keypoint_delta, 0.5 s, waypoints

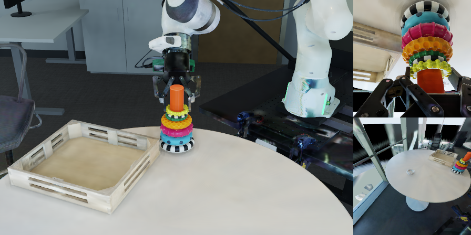R 1 531 1037, 1 76 -65, 100 0 1, 66. Camera 655, 0 47 88, 100 0 0

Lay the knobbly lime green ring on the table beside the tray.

R499462502540500501459500500
